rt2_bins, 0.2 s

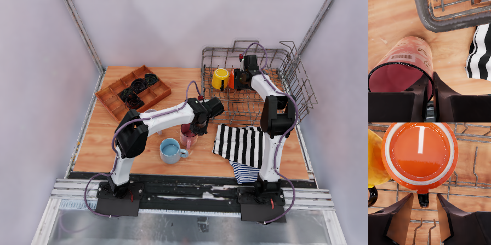R 557 -257 88, 66 3 -75, 8 -100 4, 38. L 258 -30 93, 36 -6 -93, -23 -97 -2, 6. Camera -199 11 928, 52 3 -85, 4 -100 -1

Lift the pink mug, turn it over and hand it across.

0 128 128 129 128 128 128 142 128 128 128 128 128 128 255
